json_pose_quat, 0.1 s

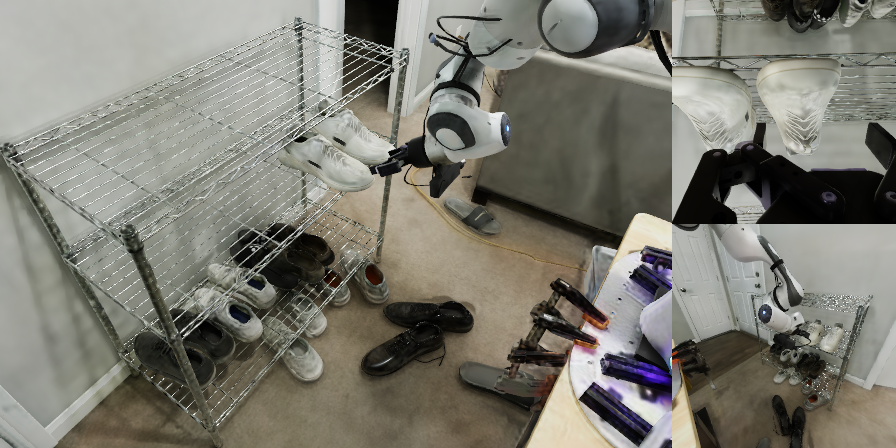R 698 -169 -38, 81 4 -58, -4 100 2, 88. Camera 200 664 647, 44 -58 -69, -78 -62 2
{"arm": {"position": [0.698, -0.169, -0.038], "rotation": [0.457, -0.011, 0.889, 0.017], "gripper": 0.088}}

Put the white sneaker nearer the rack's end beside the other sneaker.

{"arm": {"position": [0.650, -0.170, -0.012], "rotation": [0.476, -0.016, 0.879, 0.010]}}
